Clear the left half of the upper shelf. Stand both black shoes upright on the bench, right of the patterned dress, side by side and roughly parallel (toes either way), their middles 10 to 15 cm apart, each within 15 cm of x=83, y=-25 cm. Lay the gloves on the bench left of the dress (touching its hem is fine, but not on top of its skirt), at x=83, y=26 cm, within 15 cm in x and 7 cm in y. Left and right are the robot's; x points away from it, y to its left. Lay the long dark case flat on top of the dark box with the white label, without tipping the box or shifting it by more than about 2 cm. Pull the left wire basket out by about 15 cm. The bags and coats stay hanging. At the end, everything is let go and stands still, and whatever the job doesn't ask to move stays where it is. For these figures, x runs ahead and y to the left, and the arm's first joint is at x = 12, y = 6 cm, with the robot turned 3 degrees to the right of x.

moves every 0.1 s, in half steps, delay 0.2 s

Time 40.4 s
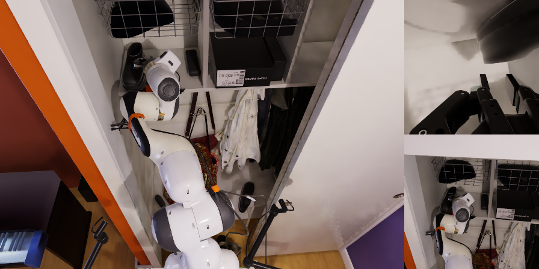C551 R447662483467530589406481471027e495673319

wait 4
R490504528
R478506555
R468508583
R464508600
R464506606
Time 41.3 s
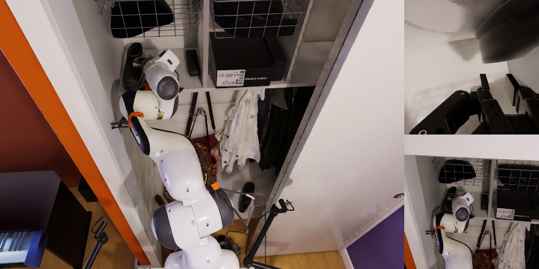C551 R445662487466530589406480471027e494674324

R464502606
R467498593
R469496578
R468498564497498497500
R465500554495498496500
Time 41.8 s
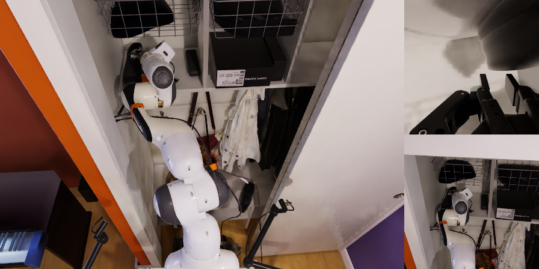C551 R441664502467529590406480472027e493678339

R470514543489496491500
R473528532485496487500
R478538526483498483500
R481540520481498482500
R483534514487498484500
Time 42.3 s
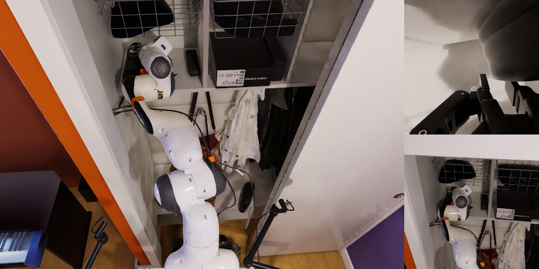C551 R437668511465536587406480471027e492684350

R485532511490500487500
R488530508493500489500
R489528507495500491500
R490524502495500491500
R492522501495500491500
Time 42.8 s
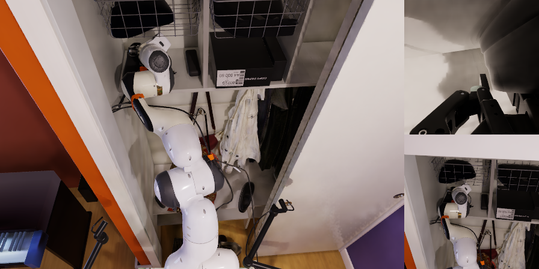C551 R436670513466540585406481471027e491686354

R493518499495500491500
R493516499495500491500
R491514498496500492473
R493512496496500492473
R494512498496500492476
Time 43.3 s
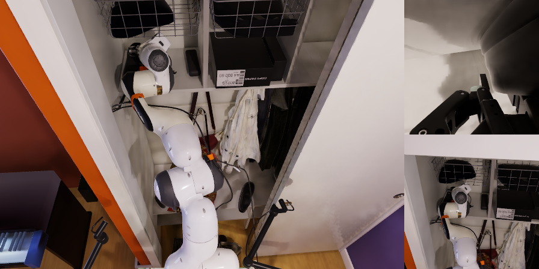C551 R436670513466541585406482471026e491687354

R498516499496502492484
R497518500497502495490
R494516501497500495492
R500508482497500495492
R505500463498500496493
